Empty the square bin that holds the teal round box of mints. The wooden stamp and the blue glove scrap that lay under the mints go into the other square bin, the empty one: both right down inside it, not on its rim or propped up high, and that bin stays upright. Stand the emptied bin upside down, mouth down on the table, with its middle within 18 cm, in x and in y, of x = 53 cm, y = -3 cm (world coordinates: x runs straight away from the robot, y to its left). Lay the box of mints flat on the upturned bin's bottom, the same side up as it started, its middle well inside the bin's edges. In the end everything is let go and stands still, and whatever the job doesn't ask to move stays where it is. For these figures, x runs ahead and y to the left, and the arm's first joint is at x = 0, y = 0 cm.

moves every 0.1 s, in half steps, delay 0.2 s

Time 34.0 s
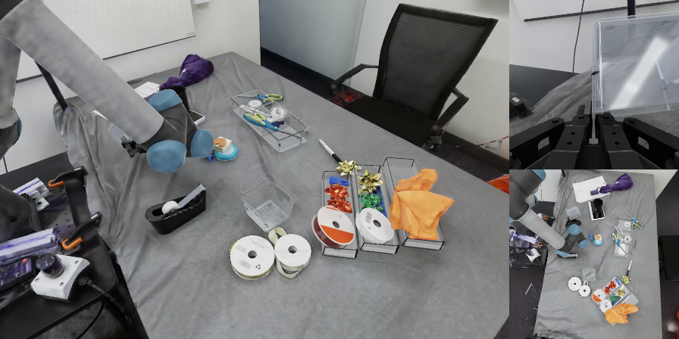C543 R392637427410525535539513591003

R486522498
R487520497
R489518498503498503497
R489516498
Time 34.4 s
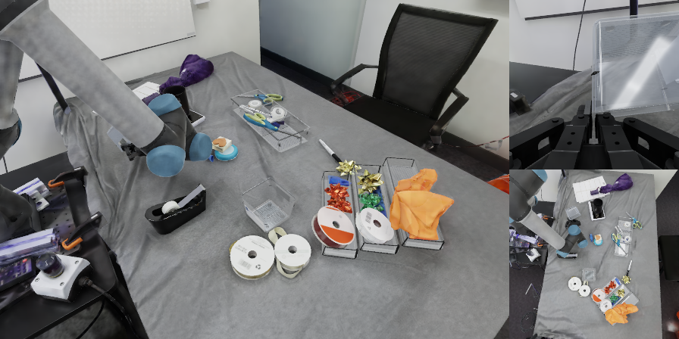C543 R391639427409524535539512592003

R489516498503498503497
R489514498
R490514496
R490512496503498503497
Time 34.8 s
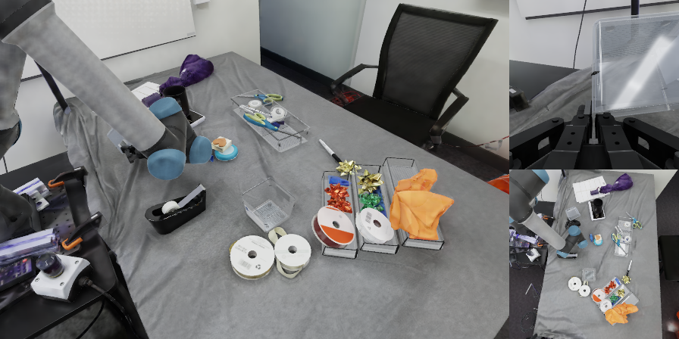C543 R390641427409523535538511592003

R491512498
R491510498
R491510498
R491510498
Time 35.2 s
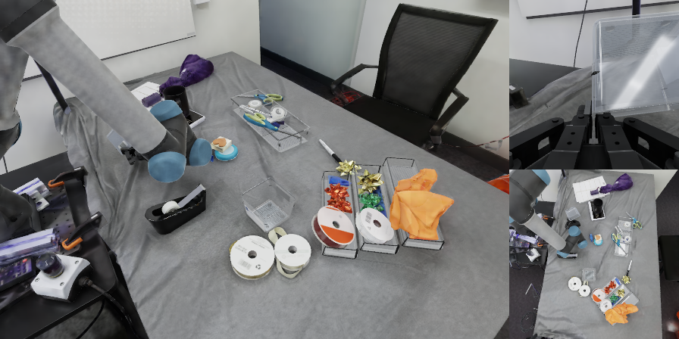C543 R390642427409522535538510592003

R491510498502498504497
R491510498
R491510498
R491508498
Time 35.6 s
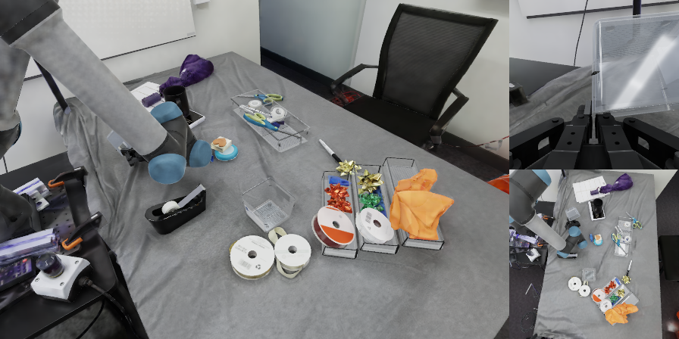C543 R389643427409522535538509592003

R491508498
R493508499
R493506499
R493506499
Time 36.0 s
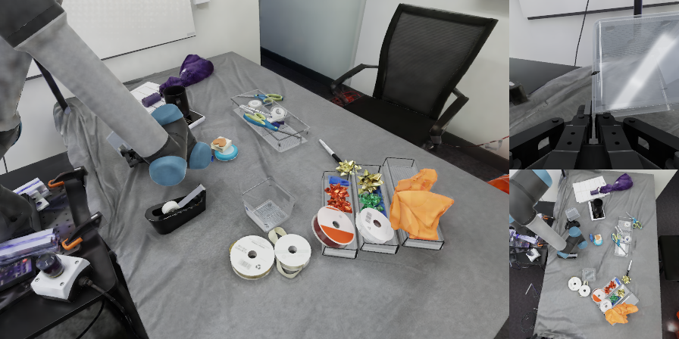C543 R389644426409521535537509592003

R494504498
R494502498
R494502498
R496502499
hold
